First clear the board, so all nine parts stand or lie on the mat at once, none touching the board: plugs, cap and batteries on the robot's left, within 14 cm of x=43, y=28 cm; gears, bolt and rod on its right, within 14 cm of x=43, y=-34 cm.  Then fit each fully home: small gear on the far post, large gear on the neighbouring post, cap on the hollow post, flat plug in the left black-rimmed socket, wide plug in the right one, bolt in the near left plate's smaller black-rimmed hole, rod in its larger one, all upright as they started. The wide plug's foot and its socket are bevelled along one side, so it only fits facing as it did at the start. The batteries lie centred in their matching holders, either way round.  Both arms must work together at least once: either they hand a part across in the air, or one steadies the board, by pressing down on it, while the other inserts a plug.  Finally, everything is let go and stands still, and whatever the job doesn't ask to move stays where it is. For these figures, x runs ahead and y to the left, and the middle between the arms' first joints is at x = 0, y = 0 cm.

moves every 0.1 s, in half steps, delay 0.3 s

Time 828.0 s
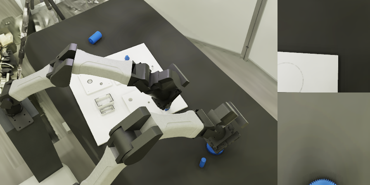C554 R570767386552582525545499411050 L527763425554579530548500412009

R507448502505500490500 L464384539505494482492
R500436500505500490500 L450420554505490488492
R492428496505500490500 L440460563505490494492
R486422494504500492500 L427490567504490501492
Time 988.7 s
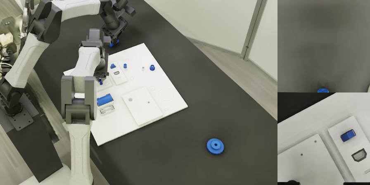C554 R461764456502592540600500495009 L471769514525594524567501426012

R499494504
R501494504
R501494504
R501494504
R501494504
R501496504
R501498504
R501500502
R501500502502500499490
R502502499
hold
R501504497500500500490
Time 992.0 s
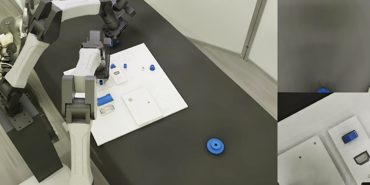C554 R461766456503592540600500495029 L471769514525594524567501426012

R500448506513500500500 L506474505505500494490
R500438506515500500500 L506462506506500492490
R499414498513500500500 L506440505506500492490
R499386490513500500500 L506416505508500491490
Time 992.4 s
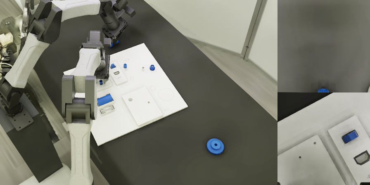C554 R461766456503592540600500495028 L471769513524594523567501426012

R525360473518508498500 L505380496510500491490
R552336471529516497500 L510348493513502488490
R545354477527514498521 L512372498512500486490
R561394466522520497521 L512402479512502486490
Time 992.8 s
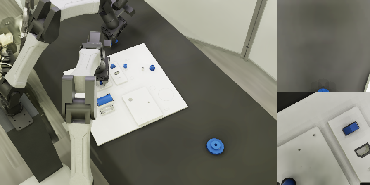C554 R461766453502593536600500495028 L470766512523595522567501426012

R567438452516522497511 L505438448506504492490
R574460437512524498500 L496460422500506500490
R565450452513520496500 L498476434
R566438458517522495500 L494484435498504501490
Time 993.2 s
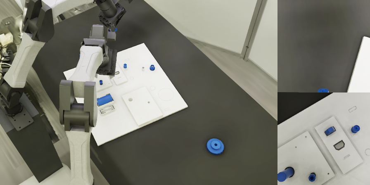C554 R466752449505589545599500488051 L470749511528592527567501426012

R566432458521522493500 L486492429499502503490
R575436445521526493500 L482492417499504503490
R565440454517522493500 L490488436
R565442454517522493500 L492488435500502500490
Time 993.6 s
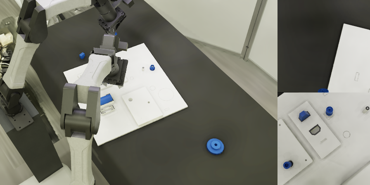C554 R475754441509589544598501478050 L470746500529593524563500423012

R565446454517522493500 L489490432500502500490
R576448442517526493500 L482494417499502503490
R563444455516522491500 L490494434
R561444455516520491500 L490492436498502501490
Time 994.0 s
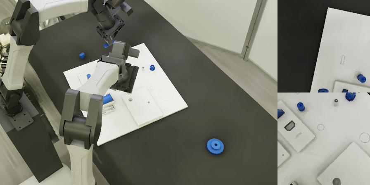C554 R485753434515587546595501468050 L469745489528593522560500420012

R565446452518520490500 L487494433498502501490
R576450441518524490500 L483496419499502503490
R560450452516520491500 L488496435
R556450453513518489500 L488494435500500500490
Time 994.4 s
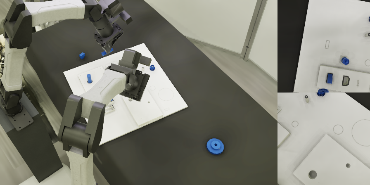C554 R494752426521586547591501458050 L467745478528594519557500418012

R560450452515520489500 L485498433499500503490
R573452439515524487500 L482498422499502503490
R560452450513518488500 L486498435
R558452450513518488500 L483498434499500503490
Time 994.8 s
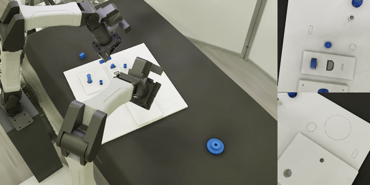C554 R504752419528584547585501448050 L466745466527595517554500416012

R562452449513518488500 L481498433499500504490
R573454439513522488500 L479500419497502505490
R556454453511516488500 L480500435
R552454452510514486500 L480500437499500503490
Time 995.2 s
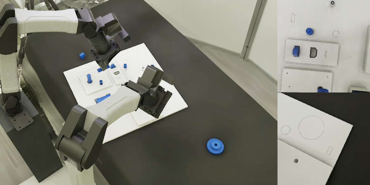C554 R513752411535582545579501438050 L465744455527595516551500414012

R557454448512514484500 L479500433499500504490
R571452438512518484500 L477502419498502507490
R555452449510514486500 L480502437
R552454452508514487500 L479504440499498504490
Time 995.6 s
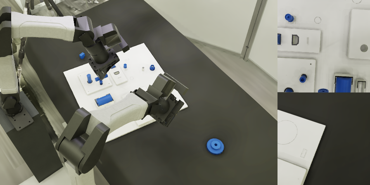C554 R523752404541580543571501429050 L464744443526596514548500412012

R553454450510514484500 L478504436499498504490
R567454439510518484500 L475506422497500505490
R551458448508512487500 L479504440
R550460453508512485500 L481524460
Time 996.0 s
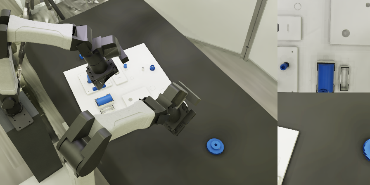C554 R533751395548578539562501422050 L462745432524596512544500410012

R554466452508512485500 L483540472501496504490
R563472440507516487500 L485554471
R547476450503514491500 L488544476
R533500466502508493500 L488538487
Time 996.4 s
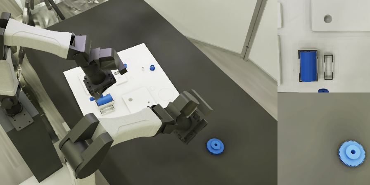C554 R543750388556575536554501416050 L460747422523597510542499409012

R525514480501504491500 L491534497
R518526478500504494500 L489536499
R511528474 L489534499500498506490
R512518477499502498500 L489532499500498506490
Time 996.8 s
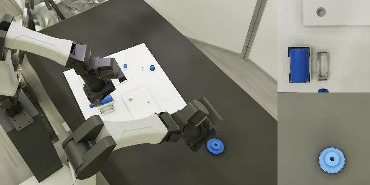C554 R551750382562571533547501412050 L460752419524597510542499409012

R511502482 L489528499500498506490
R508498487 L489526499500498506490
R504498492 L489522499500498506490
R504502492 L489520499500498508490
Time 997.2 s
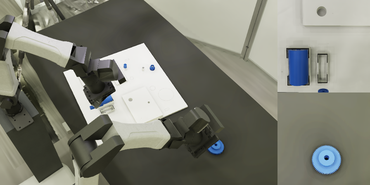C554 R552757379562571532545501410050 L460754419525596510542499409012

R501504491 L489520499500498508490
R501502491 L489520499500498506490
R503500491 L491518499500498506490
R504492492 L493512498
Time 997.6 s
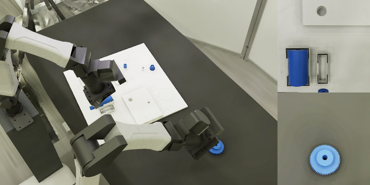C554 R553759379563571532544501410050 L460755419525596510542499409012

R504488492 L497506499
R504484492
R504484492
R504484492
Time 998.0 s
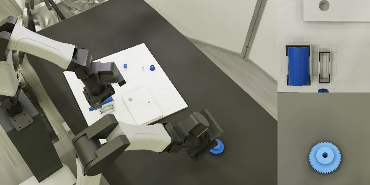C554 R553761379562571532544501410050 L459757419522597510543500410012

R504484492
R505484494
R505482496
R504482499
R502484499
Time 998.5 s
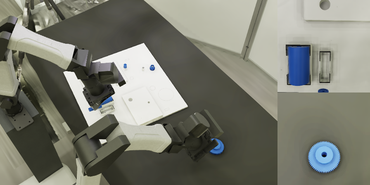C554 R553762378562572532545501410050 L459757419522597510544500410012

R503484501
R503486501
R500490500
R500496500
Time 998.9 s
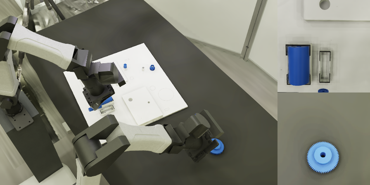C554 R553761378563571532545500411050 L458757419522597510544500410012

hold
hold
hold
R518502509 L515500508
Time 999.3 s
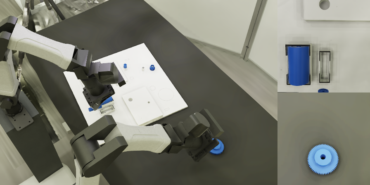C554 R553759378563570532545500411050 L459757419522597510543500410012

R535502518 L529498514
R562502531 L544498520
R575506539 L557490522
R570512537 L556484524500500494490
R545514524 L539484517
R538522520 L528492514
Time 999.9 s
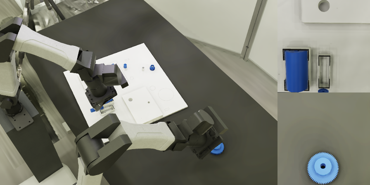C554 R558758381564569533545500411050 L461759420520597511544501410012

R533528517 L524498511
R535532518 L527502512
R532532515 L529500512
R528524514 L526494511
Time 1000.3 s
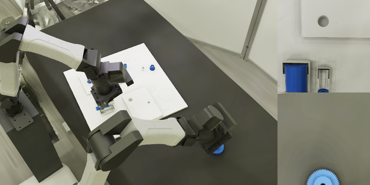C554 R565759384564569533545500411050 L465759421520597511544501410012

R523522512 L524494509
R523522512 L523496507
R520526510 L521500508
R518530509 L517502507
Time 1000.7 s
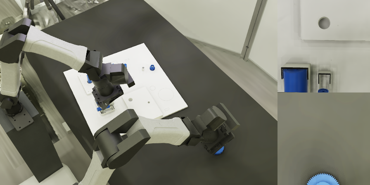C554 R567762385563571532545500411050 L466762422519597511544502410012

R515530508 L513504508
R513528507 L509502508
R510526505 L507502508
R508524506 L505502509
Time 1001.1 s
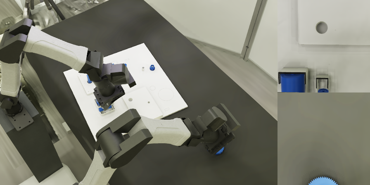C554 R568764386564569533545500411050 L467762422522597511544501410012

R508524506 L505500509
R510524505 L505502509
R508518504 L505502509
R509502503 L504500507
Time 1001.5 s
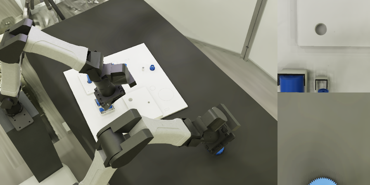C554 R569764386564569533545500411050 L468762422522597511544500410012

R510490505 L505498503
R508492504 L506496500
L506496500
L506496500
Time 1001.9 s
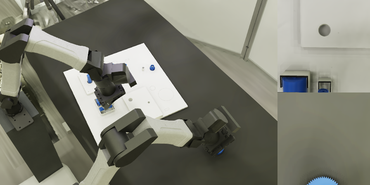C554 R569768386563571532545500411050 L468763423521597511544501410012

L506494498
L506494498
L506494498
L506496498
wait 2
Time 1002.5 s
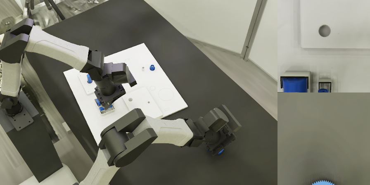C554 R570767387563570532545500411050 L468763423521597511543501410012

R500500500500500500460 L500504500
R500498500500500500460 L500506500
R500498500500500500464 L497510499
R499500498500502500471 L497512499
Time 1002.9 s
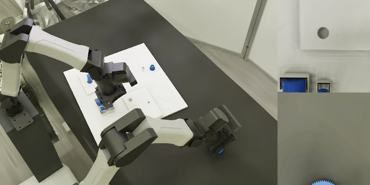C554 R570767387563570532545500411042 L469762423522597511543500410012

R499500498500502500471 L494514500
R499500498500500500471 L492516500
L490516501
L490514501
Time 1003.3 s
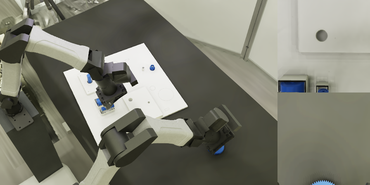C554 R570767387563570533545500411029 L470763423524597511543500410012

L490514501
L492512502
L493510504
L495508504
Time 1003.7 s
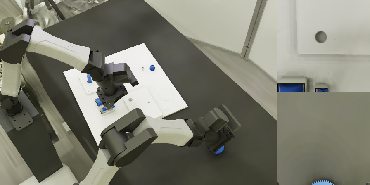C554 R570767387563570533545500411029 L470763423523597511543500410012

L495508504502500499490
L496508501505500494490
L492508502506500494490
L478512503507500496490
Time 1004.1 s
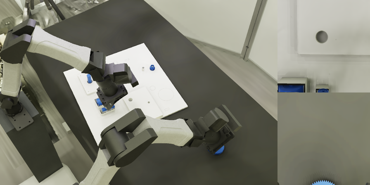C554 R570767387564570532545500411029 L470764423523597511544500410012

L474508504509500495490
L474508504511500494490
L471508503510500499490
L471508503509500501490
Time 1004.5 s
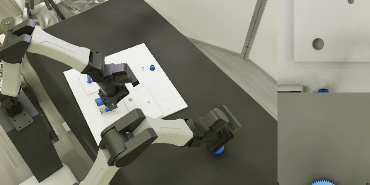C554 R570767387564570532545500411029 L473765423529595511544497410012

L471508503505500503490
L471508503506498505490
L471508503506498505490
L471508503506498505490
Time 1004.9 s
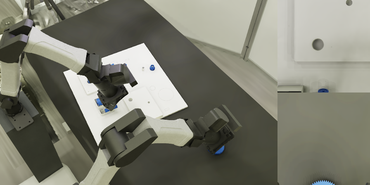C554 R570767387564570532545500411029 L473765423532594513543497410012

L475508501504500505490
L477508499502500506490
L482506497500502506490
L494504500
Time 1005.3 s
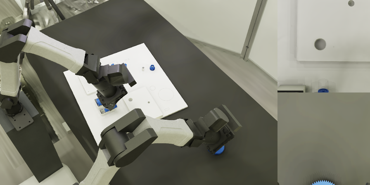C554 R570767387564570532545500411029 L472765424533593515544499410012

L498504501
hold
hold
R498494501499500498490 L502498499499500498490
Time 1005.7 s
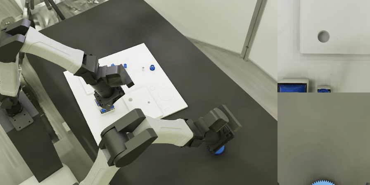C554 R570767387564570532545500411029 L469765424531594515544500410012

R501486502 L502492499
R501476502503500495490 L502492499499500498514
R503464503504500492490 L504492499499500496512
R501438504502500493490 L504486499501500496511
R501412504502500493490 L513478500500500492500
R487398525504494492490 L516470499500500487500
R485386553508490485490 L518464498500500485500
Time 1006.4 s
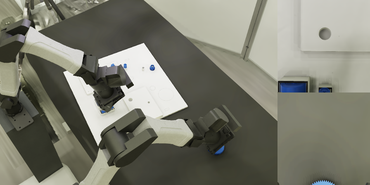C554 R570767386563570532545500411029 L468766424530594515544501410024

R480388563508486485490 L519458500499500484500
R464410580507482487490 L521454500499500484500
R457432585507480489490 L521454500499500484500
R451448585505480490490 L521454500499500484500
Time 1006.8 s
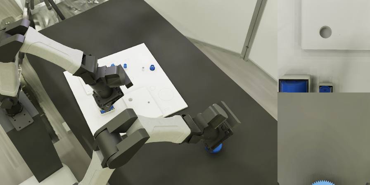C554 R566759387562572533547500412029 L468765424530594515544500410022

R463456564506486492490 L521458500499500484500
R458460561504486492490 L516450497500500485500
R453464563505486494490 L511444496500500487500
R443466572505482494490 L509434495500500487500
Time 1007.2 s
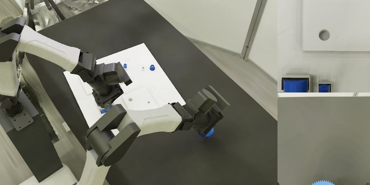C554 R559754399559570541556500417029 L469762424534593515544499410022

R452468559505486494490 L519438494500500485500
R450470555505486494490 L523426507500498481500
R449470558505486494490 L524414522500494479500
R439472567505484494490 L519400534502492479500
